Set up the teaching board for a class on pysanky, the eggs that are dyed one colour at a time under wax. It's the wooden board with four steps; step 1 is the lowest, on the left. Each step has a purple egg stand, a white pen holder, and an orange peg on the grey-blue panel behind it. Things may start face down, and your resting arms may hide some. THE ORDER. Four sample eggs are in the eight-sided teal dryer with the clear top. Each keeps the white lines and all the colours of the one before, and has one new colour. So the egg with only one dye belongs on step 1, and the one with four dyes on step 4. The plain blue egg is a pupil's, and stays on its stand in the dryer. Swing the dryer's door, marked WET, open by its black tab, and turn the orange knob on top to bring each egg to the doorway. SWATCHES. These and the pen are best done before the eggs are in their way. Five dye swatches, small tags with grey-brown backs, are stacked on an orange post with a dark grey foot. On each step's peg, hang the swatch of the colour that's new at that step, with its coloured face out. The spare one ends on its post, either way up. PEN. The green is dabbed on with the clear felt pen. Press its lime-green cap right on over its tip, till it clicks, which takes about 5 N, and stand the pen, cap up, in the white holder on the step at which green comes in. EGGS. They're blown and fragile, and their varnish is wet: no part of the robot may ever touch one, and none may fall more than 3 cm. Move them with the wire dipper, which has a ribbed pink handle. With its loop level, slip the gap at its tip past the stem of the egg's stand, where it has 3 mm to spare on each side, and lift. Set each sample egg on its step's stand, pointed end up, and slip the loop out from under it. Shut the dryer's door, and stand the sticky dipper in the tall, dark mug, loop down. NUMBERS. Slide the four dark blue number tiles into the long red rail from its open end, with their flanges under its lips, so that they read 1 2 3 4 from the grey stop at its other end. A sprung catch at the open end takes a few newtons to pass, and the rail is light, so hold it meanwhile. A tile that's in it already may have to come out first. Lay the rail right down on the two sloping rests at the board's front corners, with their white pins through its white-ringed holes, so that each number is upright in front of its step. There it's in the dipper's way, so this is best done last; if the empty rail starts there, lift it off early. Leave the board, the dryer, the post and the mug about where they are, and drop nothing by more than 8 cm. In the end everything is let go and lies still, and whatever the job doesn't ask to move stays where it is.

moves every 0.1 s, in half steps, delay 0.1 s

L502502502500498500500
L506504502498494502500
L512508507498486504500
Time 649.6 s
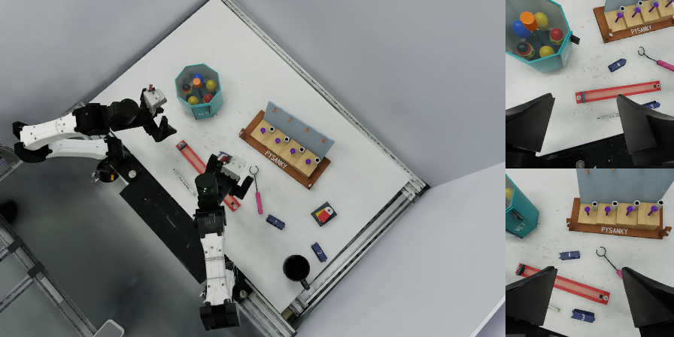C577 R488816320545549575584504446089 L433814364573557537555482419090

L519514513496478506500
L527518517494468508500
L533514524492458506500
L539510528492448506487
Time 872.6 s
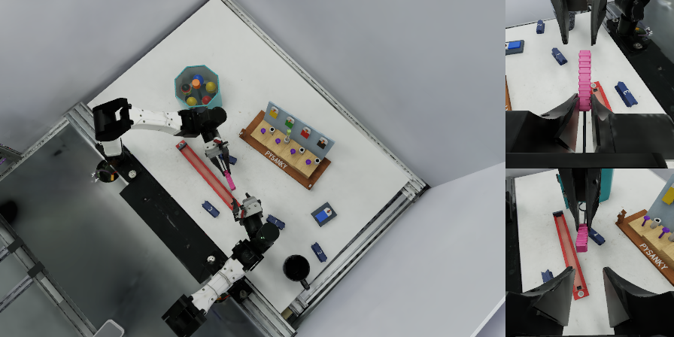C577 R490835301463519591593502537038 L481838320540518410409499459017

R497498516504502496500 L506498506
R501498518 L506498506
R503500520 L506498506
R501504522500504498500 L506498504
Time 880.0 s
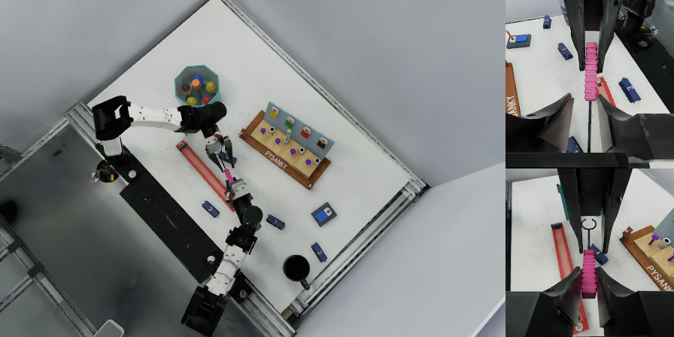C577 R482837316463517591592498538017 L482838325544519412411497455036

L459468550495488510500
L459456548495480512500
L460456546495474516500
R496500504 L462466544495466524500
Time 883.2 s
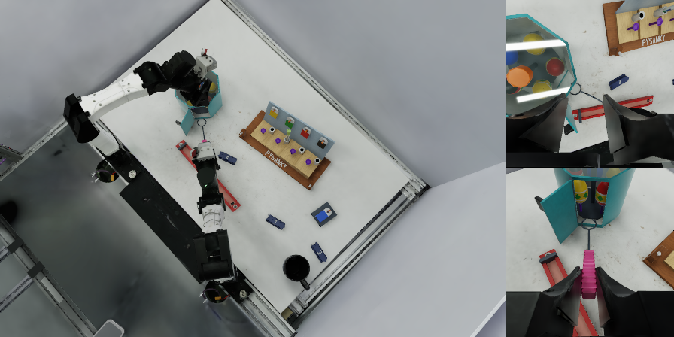C577 R459850348485528595599497516017 L460827389555582517565471429051

L455516558496444536500
L455516556496444536500
L453516554496446534500
L458516538497456528500
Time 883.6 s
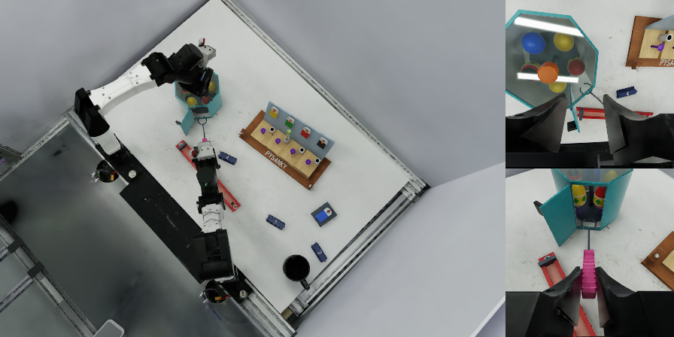C577 R459849348486527595599497515017 L457828397537589526583481447051

L458514530499462524500
L461512526499466522500
L467508526499470520500
L471506525501474518500
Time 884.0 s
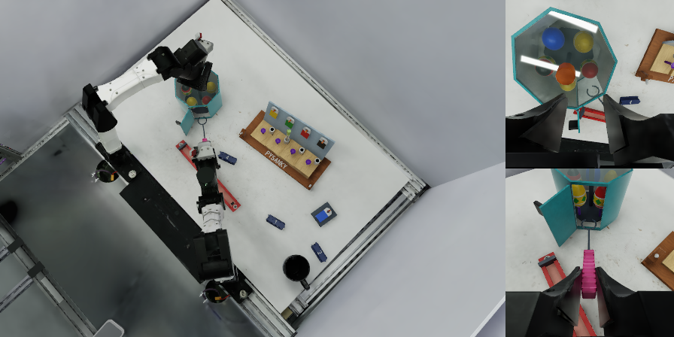C577 R459849348486527595599497515017 L454830401525592529591488460051

L471510521499476518500
L469508518501476516500
L471506519501478516500
L471508519501480516500
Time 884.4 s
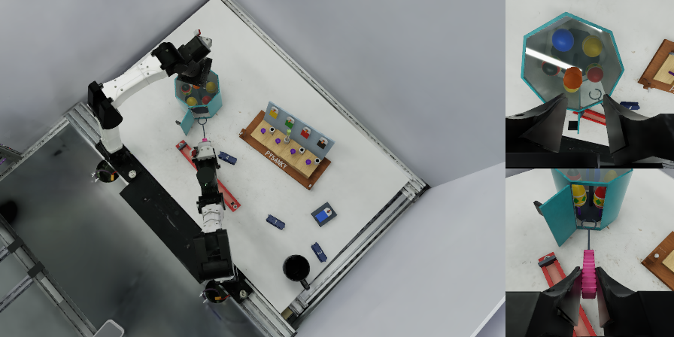C577 R459849348486527595599497515017 L453831404517594531595493470051

L473506517501482514500
L475506511501486512500
L476504509501488510500
L480502507502490508500
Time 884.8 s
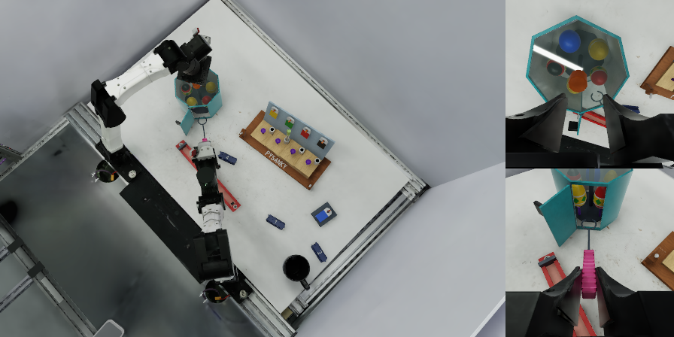C577 R459849348486527595599497515017 L452831406512594531597496475051

L482500507502492508500
L482502507502492508500
L482502507502492508500
L484504505502494506500
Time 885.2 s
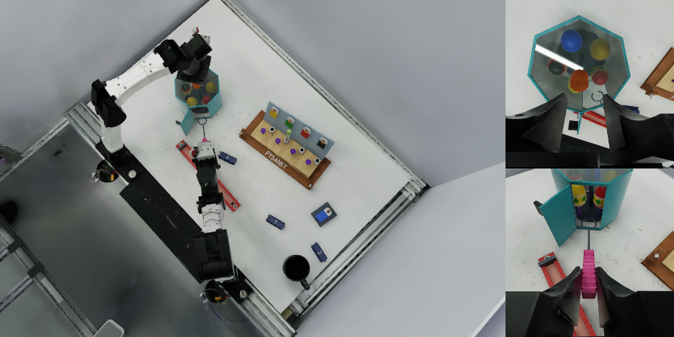C577 R459849348486527595599497515017 L451831406511594531597497476051

L488502503502496504500
L494502502
hold
hold
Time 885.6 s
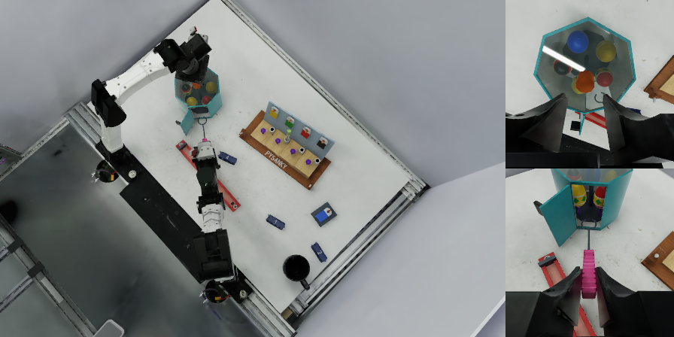C577 R459849348486527595599497515017 L449831407508594532598499479051

hold
L498502496
L498502496
hold
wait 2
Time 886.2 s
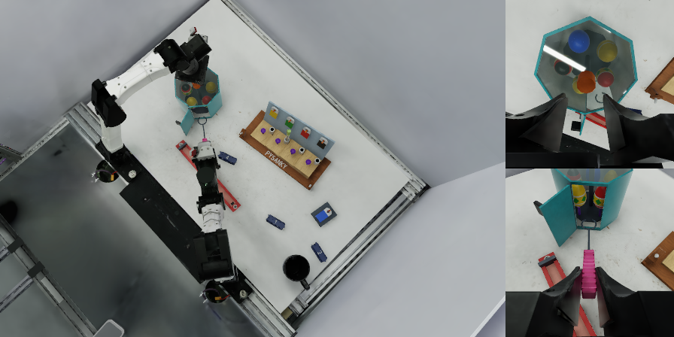C577 R459849348486527595599497515017 L449832407507594532598500479051

L502496498
L502496500
L502494500
L502496500
L502496500
L502496500
L502496500
L502496500
L502498500
L502500500
L502506502
L504512504
L506518506
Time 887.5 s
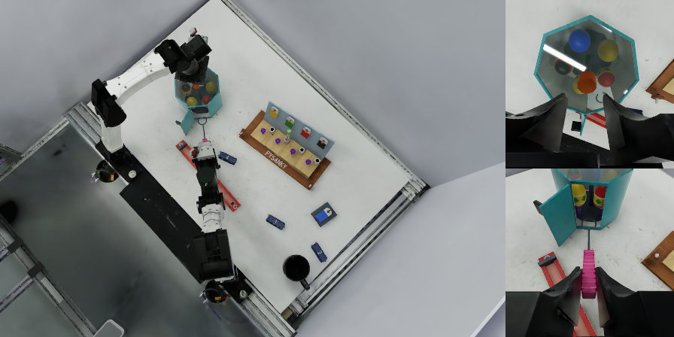C577 R459849348486527595599497515017 L449833407506595532598501479051

L508522508
L507524510
L507522512
L507516512
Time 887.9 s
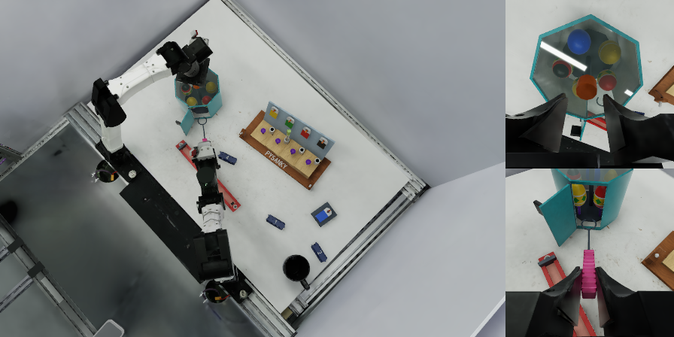C577 R459849348486527595599497515017 L449837407506595531598501479051

L507514512
L507514512
L507512510
L506510508
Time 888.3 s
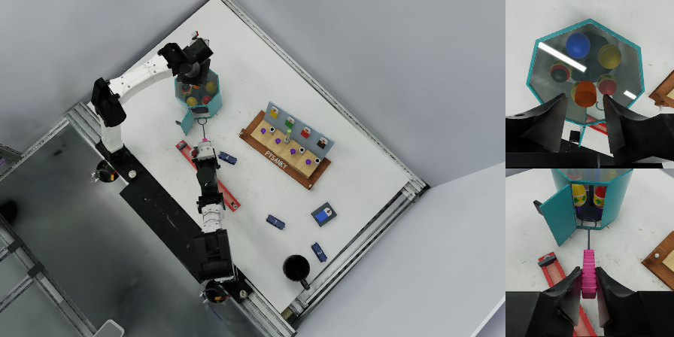C577 R459849348486527595599497515017 L449839408506595532598501479051

L504506508
L504506506
L502502506
L502502504
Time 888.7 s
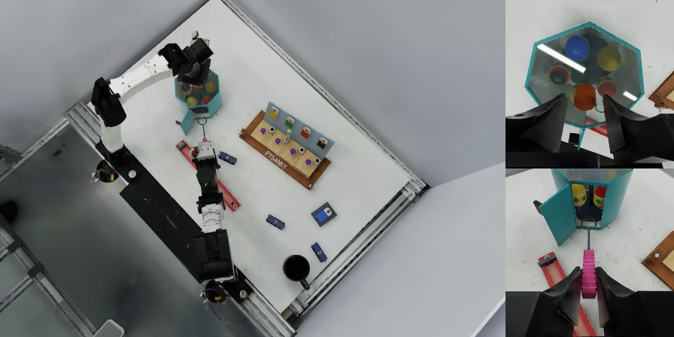C577 R459849348486527595599497515017 L449840408507594532598500479051

L502502504
L502502502
hold
hold
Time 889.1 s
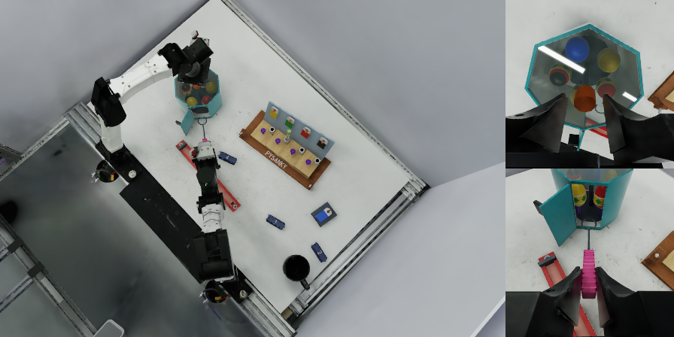C577 R459849348486527595599497515017 L450840409507594533598500480051

L500502500500502500469
L500502498500502500469
L500502498500500500477
L500500500500500500493
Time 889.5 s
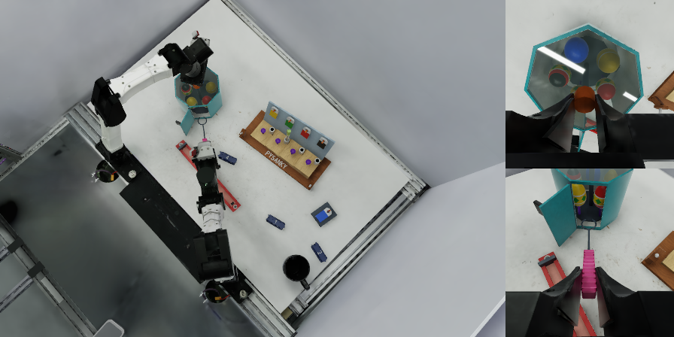C577 R459849348486527595599497515017 L450840409508594533598500479028

L500500500500500500493
L500500500500500500493
L498500500500496500490
L498500500500494500490
L498500500500484500490
L498502500500476500490
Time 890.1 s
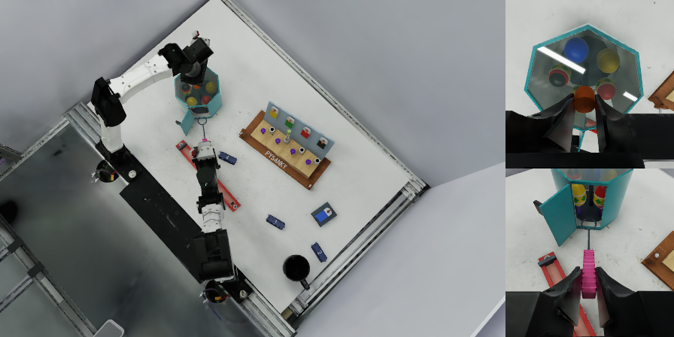C577 R459849348486527595599497515017 L450840409508594533598500478028

L496502500498464500490
L494502500498452500490
L494502500498442500490
L494502500498436502490
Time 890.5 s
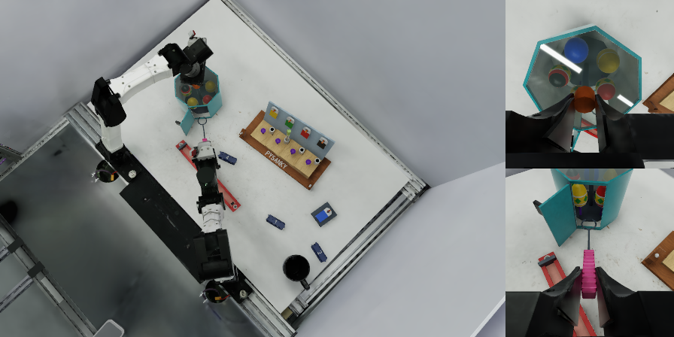C577 R459849348486527595599497515017 L449840409505594534600499491028

L496502500498436502490
L494502500498436502490
L494502500498442502490
L494502498498450502490
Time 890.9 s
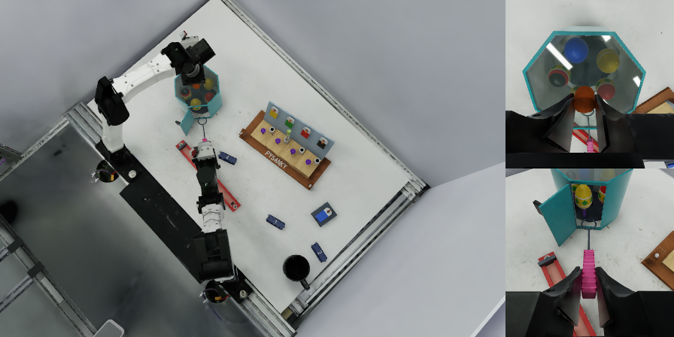C577 R459849348486527595599497515017 L448840408496594533599499516028

L496502498498460502490
L496502500498468502490
L498502500498478502490
L498502500498484504490
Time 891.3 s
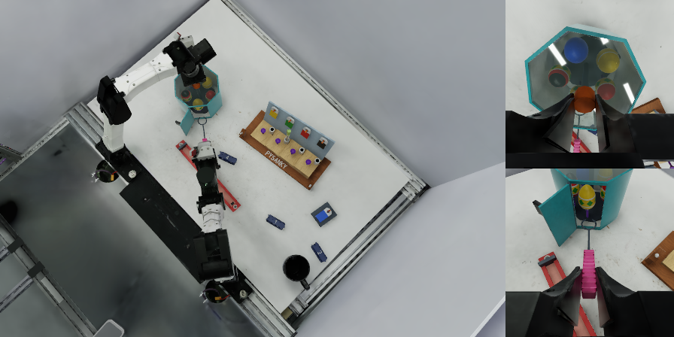C577 R459849348486527595599497515017 L448840408491594532595498531028

L500502500498488504490
L500502500498488504490
L500502500498490504490
L498502500500492504490
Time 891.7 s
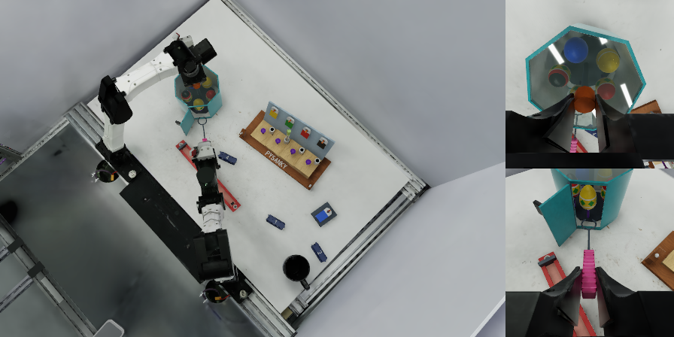C577 R459849348486527595599497515017 L448840408490594531594499535028

hold
hold
L498502500500502502518
L498500502502502502518
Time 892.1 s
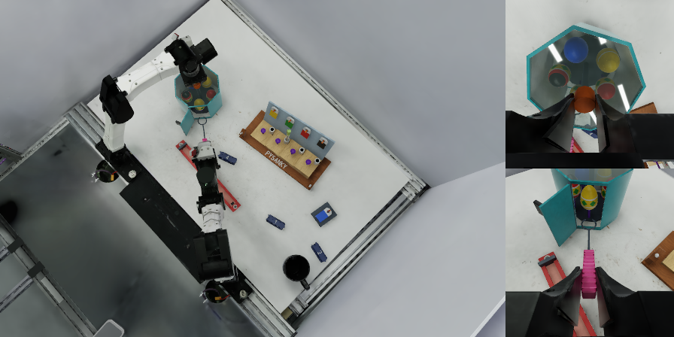C577 R459849348486527595599497515017 L448840408488595530592499538029

L500500502502502502516
hold
L498502502
L496504502
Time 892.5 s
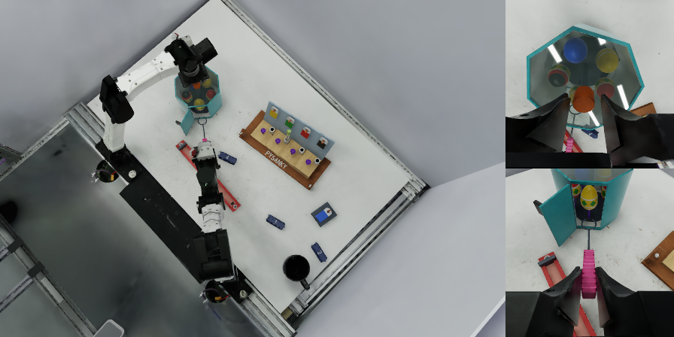C577 R459849348486527595599497515017 L448840408489594531592499538045

L498504500
L498504500
L498504498
L498504500
L498504498
L498504498
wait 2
L498502498
L496502498
L498502498
L498502498
hold
R500504504
R499506510
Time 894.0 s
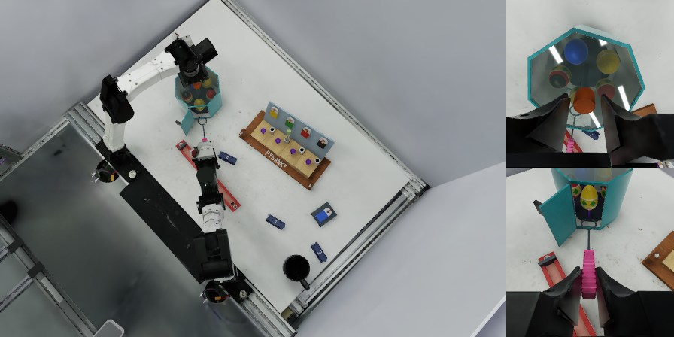C577 R459849348486527595599497515017 L448840409488594531592499538045

R497512522
R496514532
R496502532
R494484538510500503490
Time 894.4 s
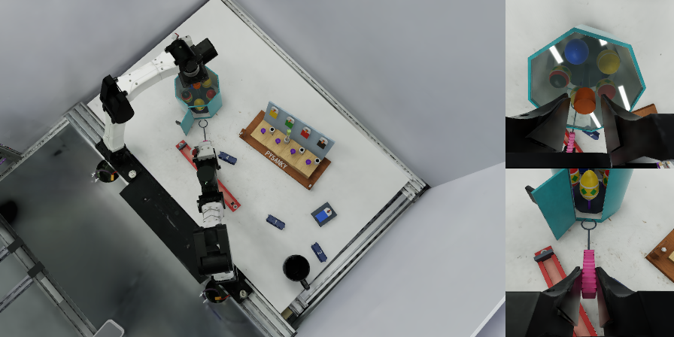C577 R459856348487532594599497515017 L448840408488594531592500538045

R494470540516500503490
R494468542516500503490
R494474540514500503490
R494474538512500503490
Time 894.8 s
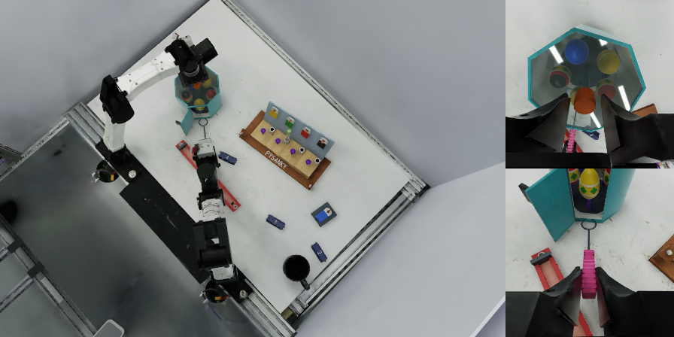C577 R459857351487532594599497515017 L448840408488594531592500538045

R494474538512500503490
R494472536512500503490
R494474534512500503490
R494472530512500503490
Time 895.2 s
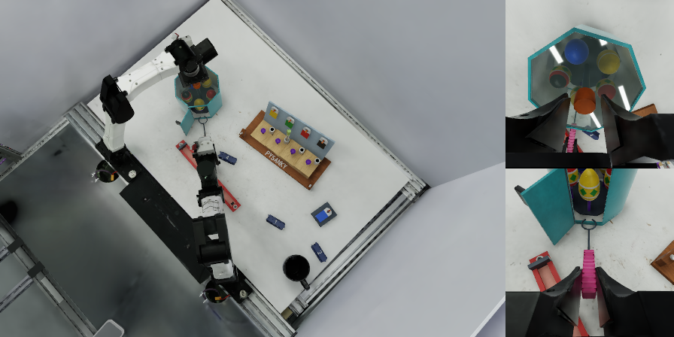C577 R458858353487531594599497515017 L448840408488594531592500538045

R495470526512500503490
R495468524512500501490
R497468522512500501490
R497468522510500503490
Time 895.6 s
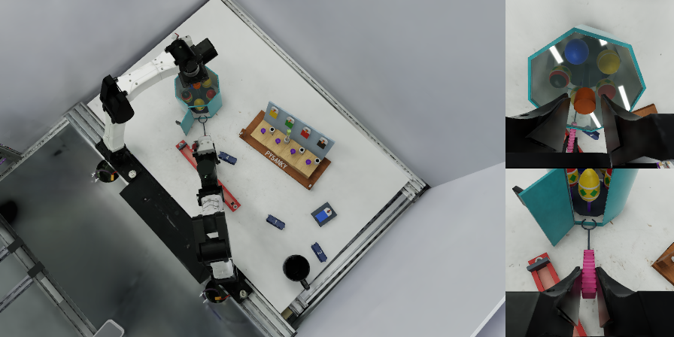C577 R458859354487531594599497515017 L448840408488594531592500538045

R497470522510500503490
R497474518510500503490
R497484510506500500490
R500496504
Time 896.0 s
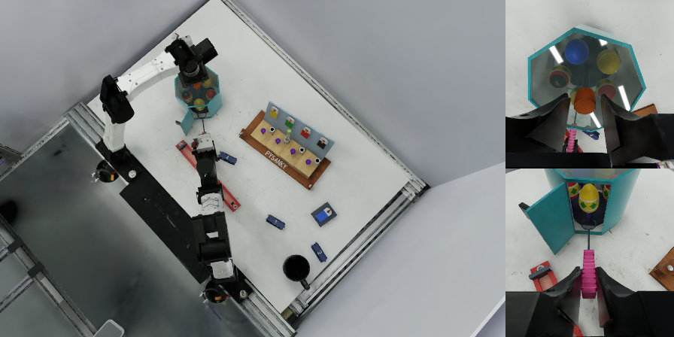C577 R458855357486527595599497515017 L448840408488594531592500538045

hold
hold
hold
hold
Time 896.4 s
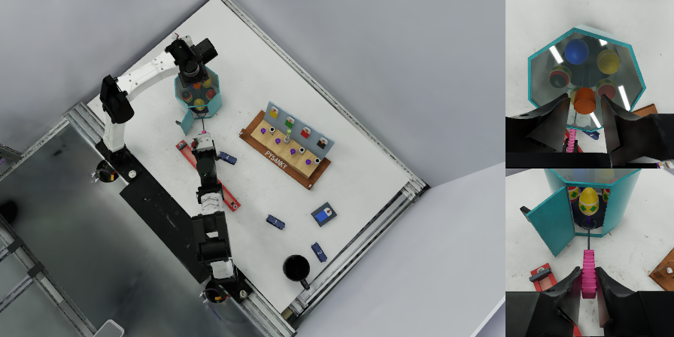C577 R458855357486526596599497515017 L448840408488594531592500538045

R500506500500500500490
R500508504502500500490
R497512510506500502490
R497510512510500503490
R497502512510500503490
R499496512514500503490
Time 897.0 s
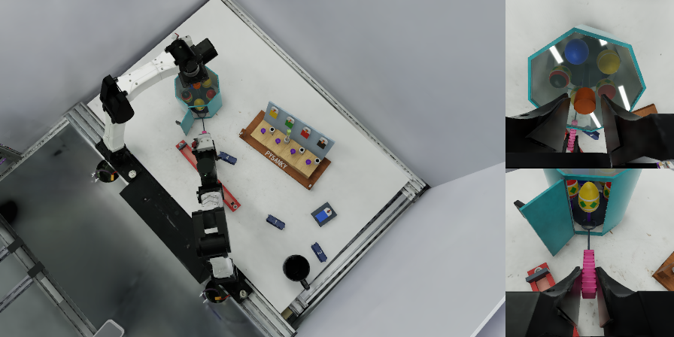C577 R458858358486525596599497515017 L448840408488594531592500538045

R497492514514500503490
R497496512514500503490
R497500510512500501490
R499494510512500501490
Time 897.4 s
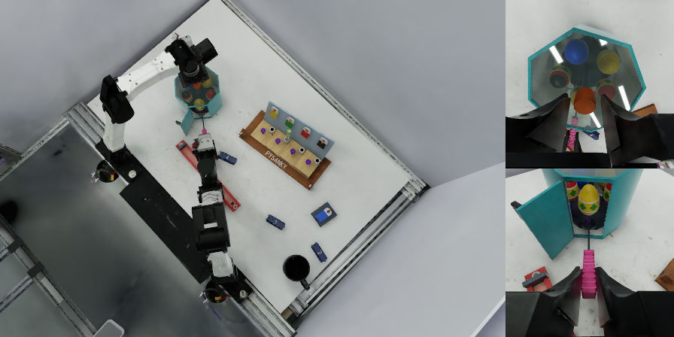C577 R457859360486521597599498515017 L448840408488594531592500538045

R500490508510500501490
R500488504508500500490
R500488502
R500490502
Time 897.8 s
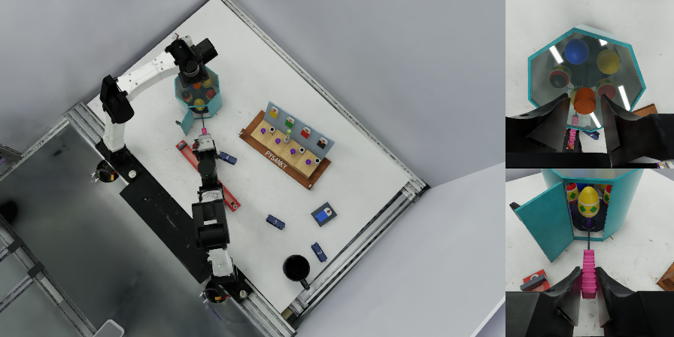C577 R457859361486518597599498515017 L448840408488594531592500538045

R500494500
hold
hold
hold
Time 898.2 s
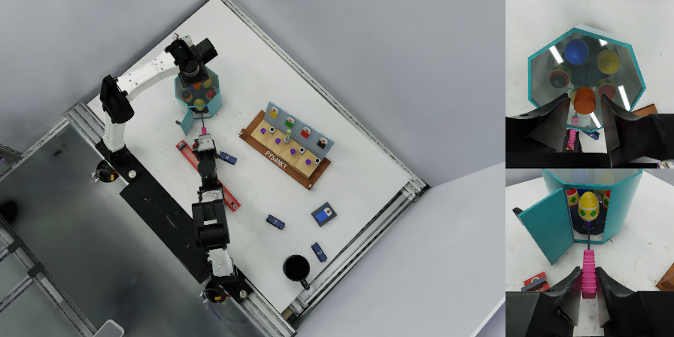C577 R457858361486516598599498515017 L448840408488594531592500538045

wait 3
R500498498
R500492500500500500490
R500484500502500500490
R500476500504500500490
R500472500506500502490
R500466500506500502490
R500462500508500502490
R500458500508500502490
R500460500508500502490
R500460500508500502490
R498464500508500502490
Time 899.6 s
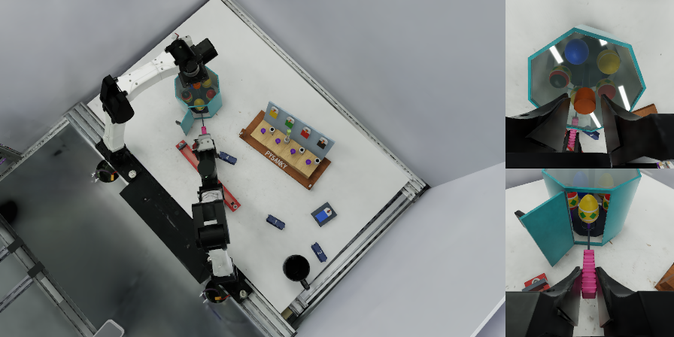C577 R457857361486515598599498515017 L448840408488594531592500538045

R498466500506500502490
R500466500506500502490
R500470500506500502490
R500484500
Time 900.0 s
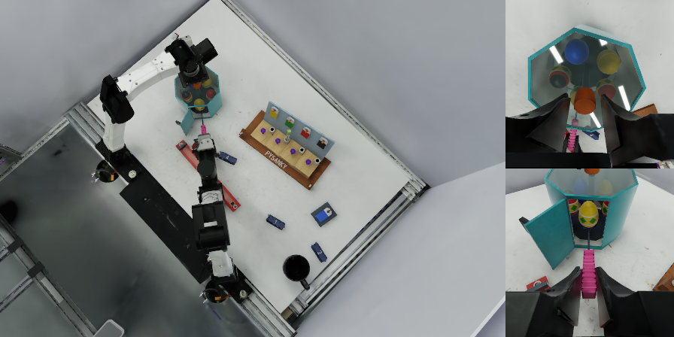C577 R457855362486514598599498515017 L448840408488594531592500538045

hold
R500508498
R500508498
R500508498
R500508498
R500508498
R500508498
R500508498
R500508498
R500506498
R500506498
R500506498
R500506500
R500506500
R500504500
R500504500
R500504500
R500504500
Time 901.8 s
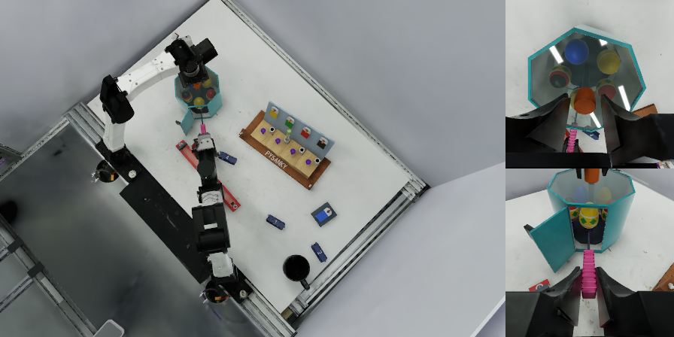C577 R457852362486512598599498514017 L448840408488594531592500538045

R500504498
R500504498
R500504496
R502504492
R503504490
R503502490
R500494492
R500490492
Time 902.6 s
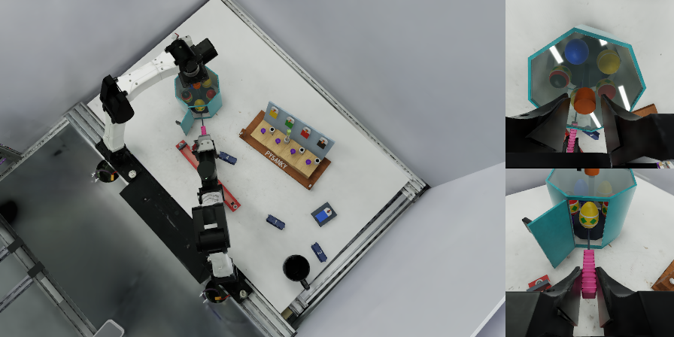C577 R457854360486514598599498514017 L448840408488594531592500538045

R500488494
R500484494
R502484496
R500484496
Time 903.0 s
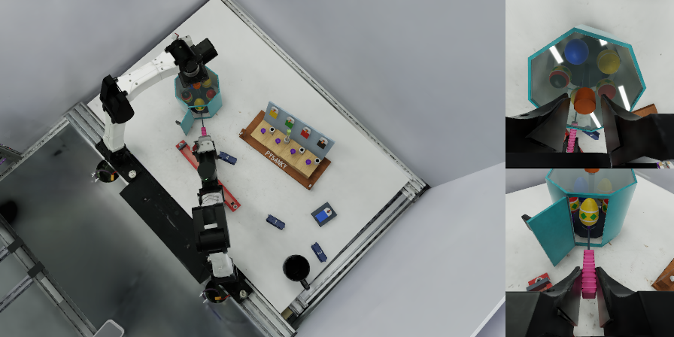C577 R457855360486514598599498514017 L448840408488594531592500538045

R500484496
R500484496
R502484498
R502486500
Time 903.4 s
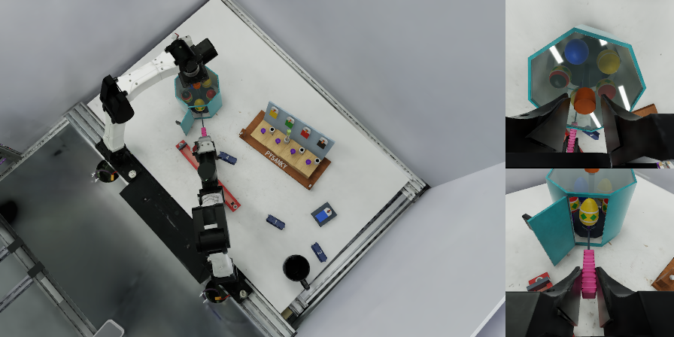C577 R457855359486514598599498514017 L448840408488594531592500538045

R500486502
R498490502
R498494502
R500496502
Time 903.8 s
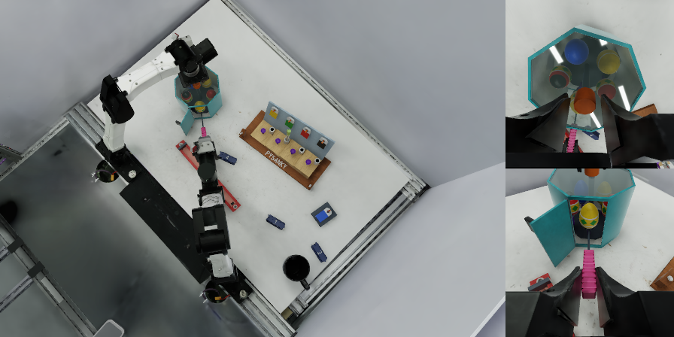C577 R457853359486513598599498514017 L448840408488594531592500538045

R500496500
R500498498
R500498494
R503500490
R503502482
R503504478
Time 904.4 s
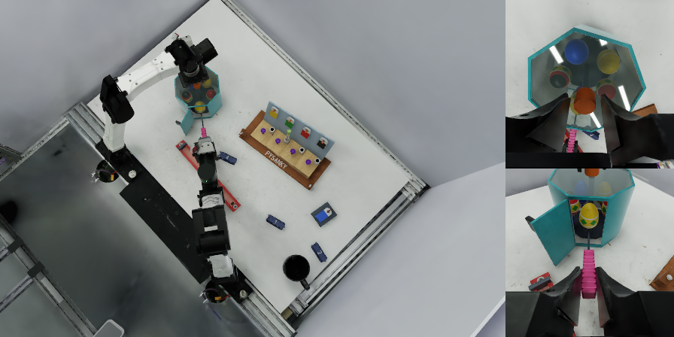C577 R458853358486513598599498514017 L448840408488594531592500538045

R505502472
R506500470 L500498500
R506496464
R506492460504500500490 L502498498
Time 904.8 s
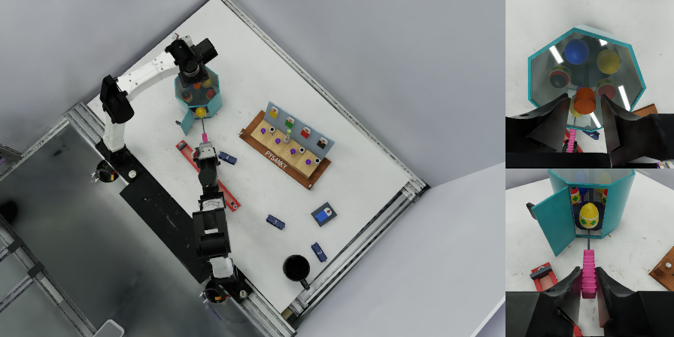C577 R458855353486515598599498515017 L448840408488594531592500538045

R508486452502500500490
R509480446500500500490
R515476439498502498490
R519480433494504498490
